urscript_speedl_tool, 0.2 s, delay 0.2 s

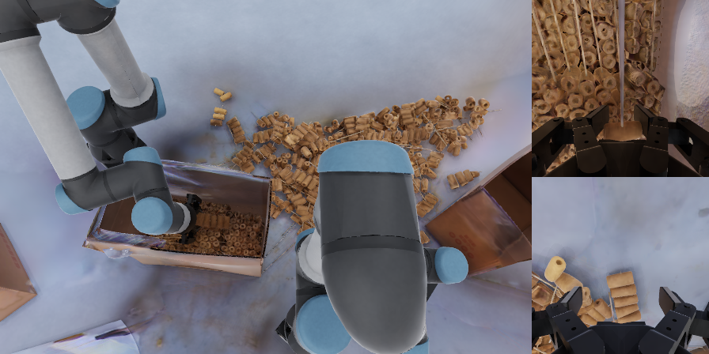R 323 1034 177, -25 96 13, -65 -7 -75, 85. L -195 965 306, 15 95 28, 14 -30 94, 34. Camera 1107, 0 91 42, 100 0 0

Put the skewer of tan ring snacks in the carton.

speedl(in_tool([0.000, 0.000, 0.000, 0.00, 0.00, 0.00]), a=5) # right
rq_move(109) # right
speedl(in_tool([0.001, 0.000, 0.002, 0.00, 0.00, 0.00]), a=5) # left
rq_move(100) # left
